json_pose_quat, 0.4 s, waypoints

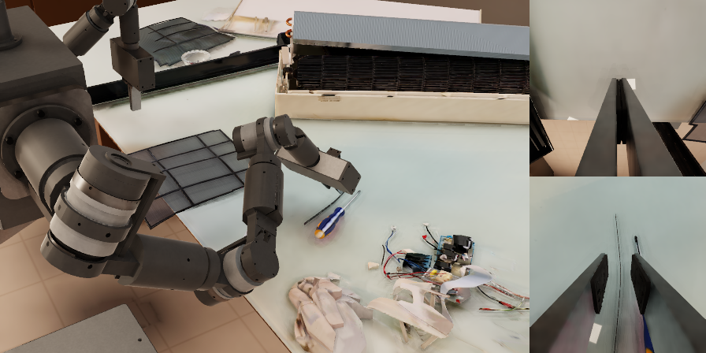R 588 -140 48, 61 23 -76, 36 -93 0, 22. L 364 418 50, -4 0 -100, 5 -100 0, 0. Camera -180 -1076 898, 44 70 -57, 85 -53 0
{"right": {"position": [0.588, -0.140, 0.048], "rotation": [0.064, -0.922, -0.173, -0.340], "gripper": 0.022}, "left": {"position": [0.364, 0.418, 0.050], "rotation": [0.001, -0.999, -0.027, 0.020], "gripper": 0.000}}

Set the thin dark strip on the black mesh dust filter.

{"right": {"position": [0.587, -0.141, 0.016], "rotation": [0.062, -0.922, -0.172, -0.340]}, "left": {"position": [0.364, 0.419, 0.051], "rotation": [0.002, -0.999, -0.027, 0.021]}}
